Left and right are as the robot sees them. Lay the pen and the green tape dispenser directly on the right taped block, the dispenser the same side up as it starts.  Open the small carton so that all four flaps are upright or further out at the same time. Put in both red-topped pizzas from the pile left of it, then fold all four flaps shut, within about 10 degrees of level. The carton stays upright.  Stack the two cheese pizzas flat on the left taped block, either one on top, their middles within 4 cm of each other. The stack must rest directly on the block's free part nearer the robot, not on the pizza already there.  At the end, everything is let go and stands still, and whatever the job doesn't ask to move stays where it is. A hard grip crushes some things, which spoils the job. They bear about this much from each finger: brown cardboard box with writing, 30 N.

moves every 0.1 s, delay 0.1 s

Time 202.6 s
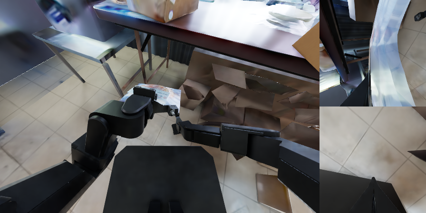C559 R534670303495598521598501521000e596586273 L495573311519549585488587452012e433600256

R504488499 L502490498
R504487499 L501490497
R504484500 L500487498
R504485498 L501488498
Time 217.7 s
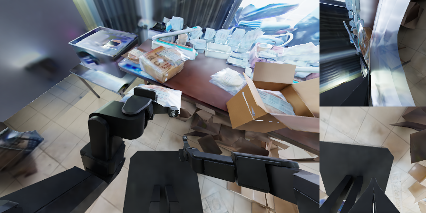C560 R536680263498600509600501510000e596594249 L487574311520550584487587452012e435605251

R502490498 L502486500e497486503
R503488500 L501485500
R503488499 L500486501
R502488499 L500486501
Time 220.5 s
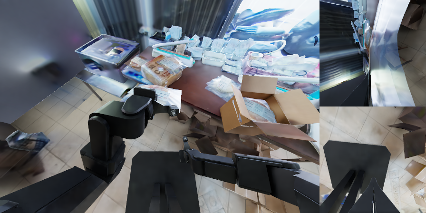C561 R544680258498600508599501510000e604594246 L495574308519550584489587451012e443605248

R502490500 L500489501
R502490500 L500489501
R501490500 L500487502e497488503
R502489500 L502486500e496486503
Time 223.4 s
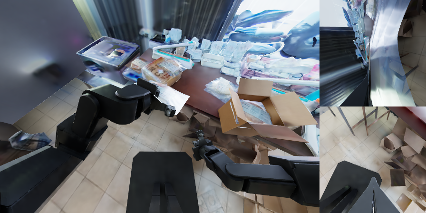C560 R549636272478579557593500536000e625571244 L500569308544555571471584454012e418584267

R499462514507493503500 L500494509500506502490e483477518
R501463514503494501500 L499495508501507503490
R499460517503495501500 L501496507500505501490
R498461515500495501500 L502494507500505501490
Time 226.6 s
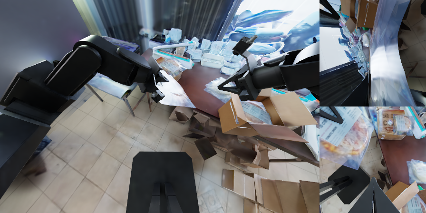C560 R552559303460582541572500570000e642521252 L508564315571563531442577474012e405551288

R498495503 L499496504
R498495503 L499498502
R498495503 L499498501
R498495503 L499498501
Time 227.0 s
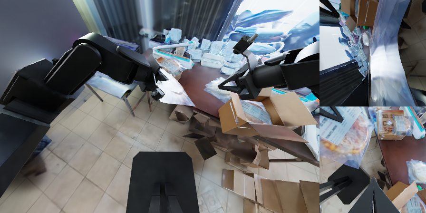C560 R552559303460582541572500570000e642520252 L508564316571563532442578474012e405550288

R498497502
R498498501
R499498501
hold
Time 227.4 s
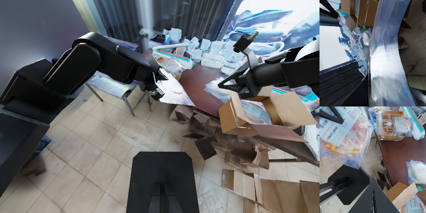C560 R552558304460582542572500570000e642520252 L508563316571563532442578474012e405550288

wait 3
B501496494
B502492488
B504488483
B505484481
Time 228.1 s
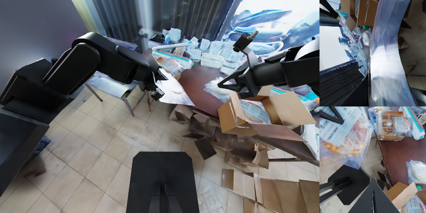C560 R552558304460581542572500570000e642520252 L509563316571563532442577474012e405550289

B506483480
B506482480
B506483480
B506483480
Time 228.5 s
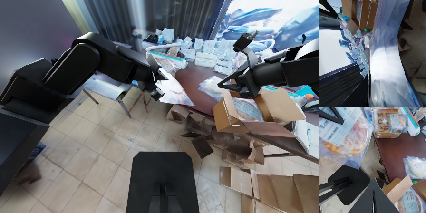C560 R550562308460581542572500570000e640524256 L506567320571563532442577474012e403553293

B506483480
B506482480
B506482480
B506482480
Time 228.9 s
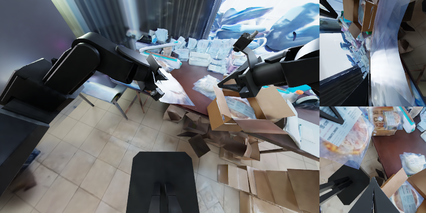C561 R552560305459581541571500570000e643522254 L508565317570563532442577474012e405552289

B506482480
B506482480
B506483480
B506483480
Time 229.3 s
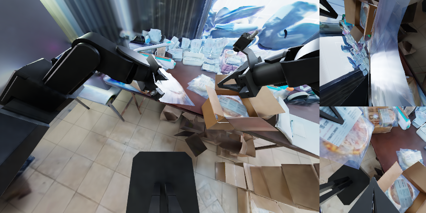C560 R553567305460581542571500570000e643529253 L509572317570563532442577474012e405558289

B506483480
B506483480
B507482480
B507482480
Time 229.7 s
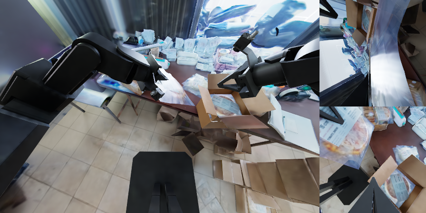C560 R551561306460581542572500570000e641523254 L507566318570563532442577474012e404553290

B507482480
B506483480
B506483480
B506483480
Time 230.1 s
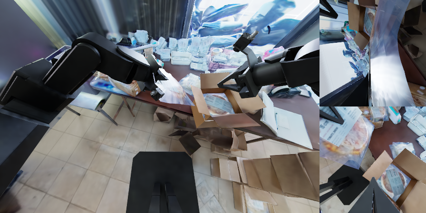C560 R553560307460581542572500569000e642522254 L509565319571563531442577475012e405551292

B506483480
B506482481
B506482480
B506482480
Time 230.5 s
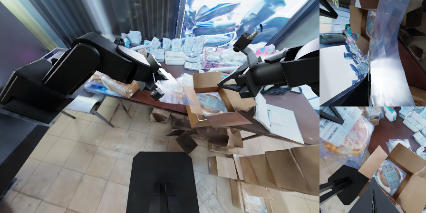C560 R552561302460581542572500570000e642523250 L508566314571563532442577474012e405552287

B507483480
B507483480
B507483480
B506483480
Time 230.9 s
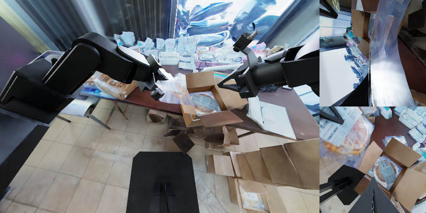C559 R553562308459581541571500570000e643524256 L509567320570563532442577474012e405554292

B506483481
B506483480
B506483480
B507483480
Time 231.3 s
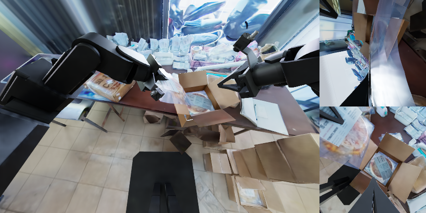C559 R554563308460581542572500570000e644525256 L510568320570563532442577474012e406554293

B507482480
B507482480
B507482480
B506483480
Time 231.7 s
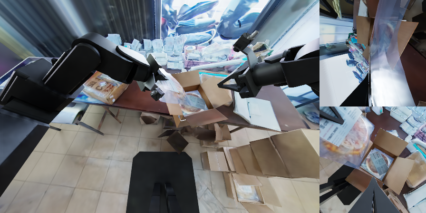C561 R553564305459581541571500571000e643526254 L509569316570563533443577473012e405555287

B506483480
B506483481
B506483481
B507483481
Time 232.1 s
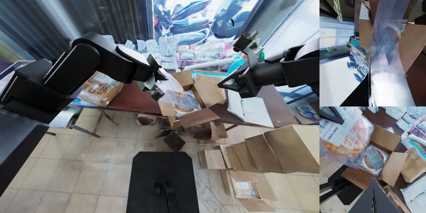C560 R549561308460581542572500570000e639523255 L505566320571563532442577475012e402553293

B507483480
B507483480
B507483480
B506483480
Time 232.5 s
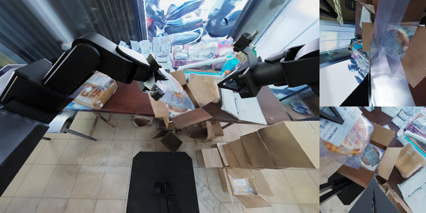C560 R554563309459581541570500571000e645525259 L510568320570563534443577473012e407554291

B506483480
B506483480
B507483480
B505487486
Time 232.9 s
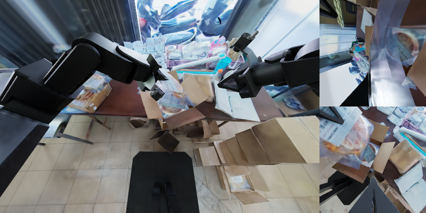C560 R552564304460581542572500570000e642526251 L508569316571563532442577475012e404556289

B504491492
B503495496
hold
hold
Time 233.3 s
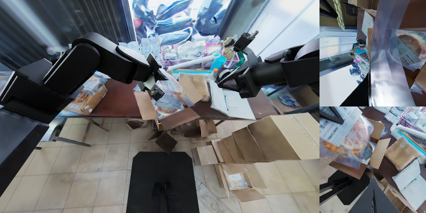C561 R554563306459581541571500571000e644525254 L510568317570563533442577474012e407555289

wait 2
L500513503
L500527505
L500540501497501502490
L497549498495500504490
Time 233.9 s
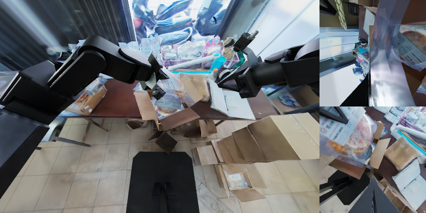C561 R554563306459581541571500571000e644525254 L512573320572561534443579478012e407556288

L495547500494498507490
L495543499492498510490
L498529499494499507490
L503523498497500502490
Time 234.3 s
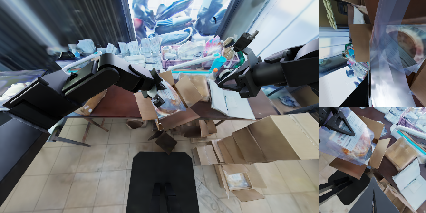C561 R554563306459581541571500571000e644525254 L509586321564570531436572472012e408558287

L506522496
L504526492497501500490
L503520492497501500490
L501517494
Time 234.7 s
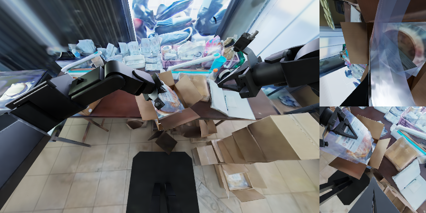C561 R554563306459581541571500571000e644525254 L510592321564570531435571473012e408560287

L501515496
L499518495497499501490
L499518495497499501490
L499516495
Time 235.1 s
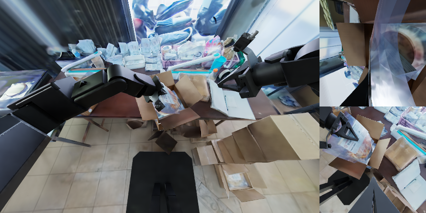C561 R554563306459581541571500571000e644525254 L510595321564570531436571473012e408560287

L500516495e499502498
L500516494
L498513495
L499507498
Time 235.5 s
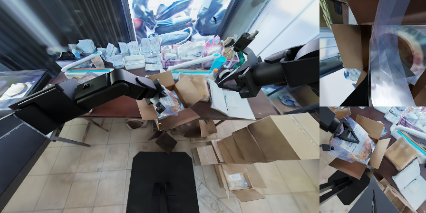C561 R554563306459581541571500571000e644525254 L511598320565570530436571472012e409561287

L499506498
L499506497
L499506497
L499506497
L499506497
L499505497
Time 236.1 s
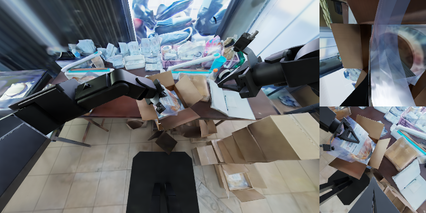C561 R554563306459581541571500571000e644525254 L511599321565570530436571472012e409561286

L499504497
L499503498
L499502499
hold
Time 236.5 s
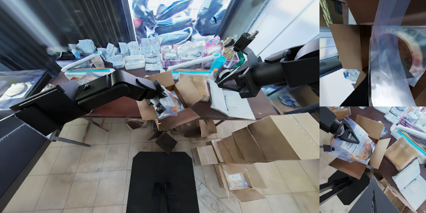C561 R554563306459581541571500571000e644525255 L511599320565570530436571472012e409562286

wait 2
L501494500497500506540
L503488501495500511540
L512480506496501510540
L518470514499501508538
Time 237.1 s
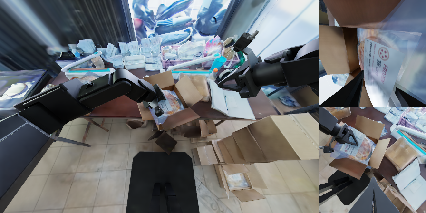C561 R554563306459581541571500571000e644525255 L508604317553582523426557465048e412562288

L512483513499501509525
L508496511498500509511e520476523
L506502507496500509500e517472523
L501503511499501512500
